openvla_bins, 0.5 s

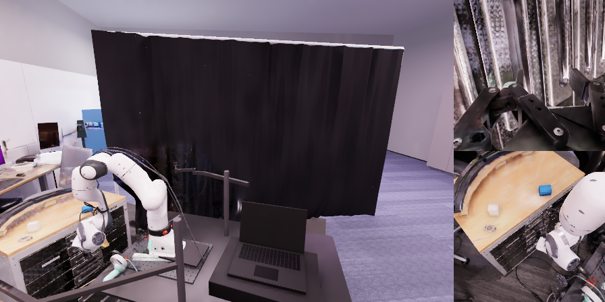R -925 636 1383, -67 47 58, 49 86 -14, 56. Camera 755, 0 -97 -24

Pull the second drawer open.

127 137 131 128 128 128 169
